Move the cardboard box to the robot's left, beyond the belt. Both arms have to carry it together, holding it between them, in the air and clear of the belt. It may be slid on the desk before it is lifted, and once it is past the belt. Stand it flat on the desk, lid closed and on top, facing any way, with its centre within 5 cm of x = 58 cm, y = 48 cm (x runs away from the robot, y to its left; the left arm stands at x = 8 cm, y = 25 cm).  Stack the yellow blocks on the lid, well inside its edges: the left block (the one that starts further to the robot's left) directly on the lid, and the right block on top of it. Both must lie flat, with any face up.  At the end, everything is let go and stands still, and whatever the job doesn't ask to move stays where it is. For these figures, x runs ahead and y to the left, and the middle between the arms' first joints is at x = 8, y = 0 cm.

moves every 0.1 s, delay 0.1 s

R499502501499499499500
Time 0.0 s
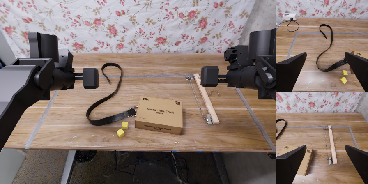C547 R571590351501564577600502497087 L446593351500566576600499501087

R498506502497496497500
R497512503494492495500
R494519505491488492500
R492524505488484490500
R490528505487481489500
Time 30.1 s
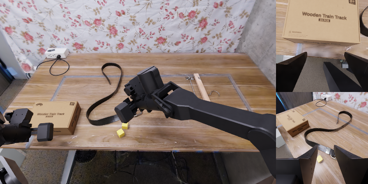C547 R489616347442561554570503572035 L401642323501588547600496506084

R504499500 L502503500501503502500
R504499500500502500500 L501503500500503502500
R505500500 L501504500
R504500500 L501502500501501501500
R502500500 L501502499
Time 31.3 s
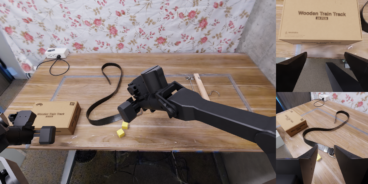C547 R494614347444561556572503569035 L402645324500588548600499501084

R515496500500504500500 L500513504499501500500
R513497500500503499500 L499511503
R512497500500503500510 L499511503
R514497500499503500510 L499511505
R515496500499504500506 L500511506
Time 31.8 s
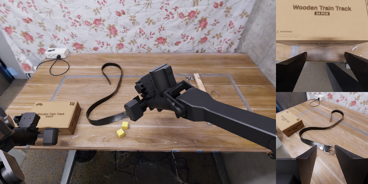C547 R500613347447561559576502565047 L402650325500588548600499500084

R515496500500504500500 L500511506
R515497500500504500500 L500512505
R511498500 L500510504
R511498500500503499500 L499505506
R512497500500503500500 L499502510
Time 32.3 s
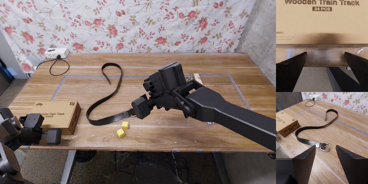C547 R507611347451561562580502561044 L402655328500588548600499500084

R515496500500504500500 L499500513
R514496500500504500500 L499501512
R514497500499504500511 L499501512500498500500
R514497501499504500511 L499500512500497499500
R515496501500504500505 L498500513500497500500
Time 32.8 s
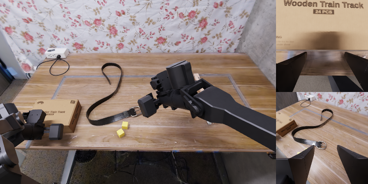C547 R514609347455562565583503555056 L401655334500588547600499503084

R515497500500504500500 L497500513500496500500
R515497500500504500500 L498499513500496500500
R515498500499505499500 L498499513500496500500
R512497500500504500500 L498500511
R512497500500504500508 L499500511500497500500
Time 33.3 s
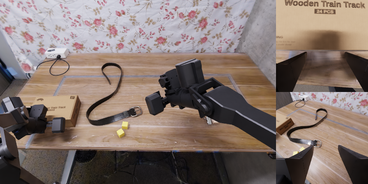C547 R520608348460562567587502549054 L400655340497588547600499508084

R514497500500504500508 L499499512500496500500
R515497500500504500505 L499499513500495500500
R515497500500504500500 L499500513500495500500
R515497500500505499500 L499500513500495500500
R515497500499505500500 L499499513500495500500
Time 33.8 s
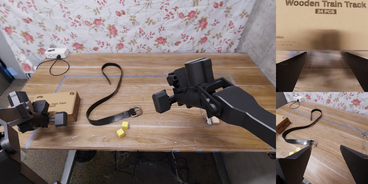C547 R527606348465562570590502543063 L400655345493589546599500515084

R516497501499505500500 L499500513500495500500
R511498501 L499500509500496500500
R510496501501503500506 L498500509
R512496500501504500506 L497499511500497500500
R516496500500505500505 L497499513500497500500
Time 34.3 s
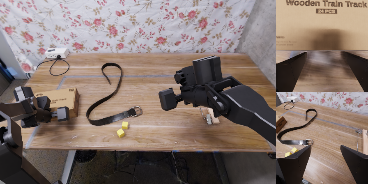C547 R534604348469562572593502537070 L399655351490589545598500521084

R516498500499505500500 L498500513500497500500
R515497500500505500500 L497500513
R515496500500505500500 L497499513500497500500
R515496500500505500500 L497499513500497500500
R511497500500503500500 L498500509
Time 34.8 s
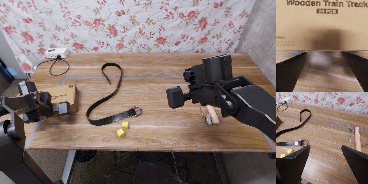C547 R542603348476563574596502529070 L398655357488589545597500526084

R511497500500503500505 L498500509
R513497500500505500500 L497500510
R514496500500505500500 L496500512
R515496501500505500500 L496499513
R513497500500504500500 L496500511
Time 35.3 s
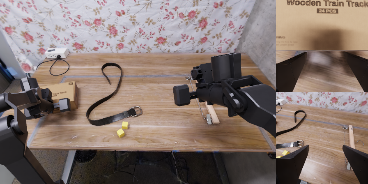C547 R549601348482563575598502521075 L396655362488589544597500526084

R513497500500505500500 L496500510
R514497500500505500500 L496500511
R512497500500504500500 L497500510
R511497500500504500506 L499497501
R512496500500504500506 L502495494
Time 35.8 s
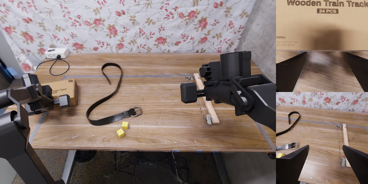C547 R555600348487563576599502514079 L395655366488589545597500526084

R513497500500505500500 L502494491
R512497500500504500500 L502495492
R511498500500504500500 L502495493
R507498500 L501497496
R506498501500502500505 L501497497500499500472
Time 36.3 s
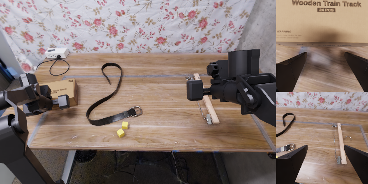C547 R560599348492564577600502509081 L396652363487589545596500526084

R507498500500503500505 L501496497500499500472
R508498500500503500500 L500495496500500500485
R507498500500503500500 L500495496499500500506
R506498500 L501495497
R505498500500502500500 L501495498
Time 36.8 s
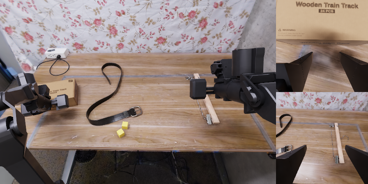C547 R563598349495564577600502504086 L396650361487589544596500527054

R505498500 L500496499
R505498500500502500500 L500496499
R505500500 L500497498
R505499500500502500500 L501496498
R505498501 L501497498
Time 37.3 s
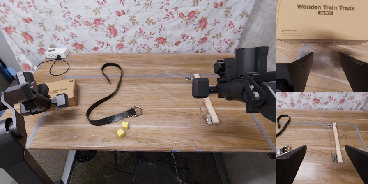C547 R566598349498564577600502501086 L397648361487589544596500527054

R505499500500502500500 L500496498
R505499501 L500496498
R505499500499502500500 L500496499
R505499500 L500497499
R505499500500502500500 L501497498
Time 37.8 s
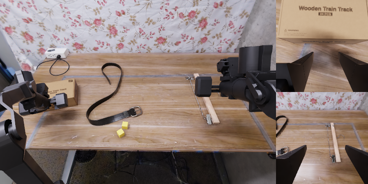C547 R568597349499564577600502499086 L397646360487589544596500527054

R503500500 L500497499
hold
hold
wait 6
L508500501500503500500
L530499502499510500500
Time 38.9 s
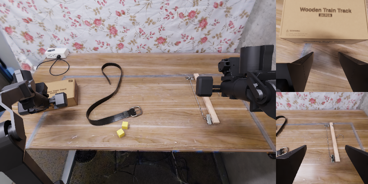C547 R569597349500564577600502498086 L397645359487589544596501526054

L559499501498520500500
L584498496498528500500
L599498486498535500500
L605498474498539501500
L604499462498541501500
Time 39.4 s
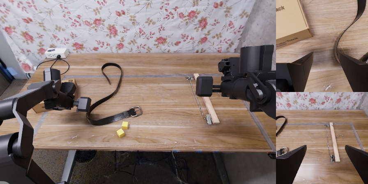C547 R569597349500564577600502498086 L438644356510590542597501476054

L595501453498540501500
L580503447498537500500
L562503449498532500500
L543503457498525500500
L525502474500515501500
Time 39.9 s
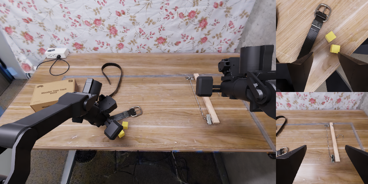C547 R569597349500564577600502498086 L474644333531591527567499425054

L509501489500506500500
L502500498
hold
hold
hold
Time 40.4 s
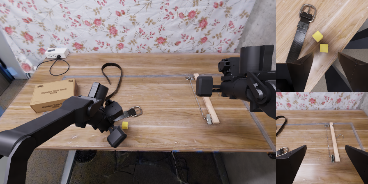C547 R569597349500564577600502498086 L476644330532591525563499422054

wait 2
L502506501500501500495
L503511503500501500495
L503513503
L503513503500501500496
L504514503500502500492
L503514504
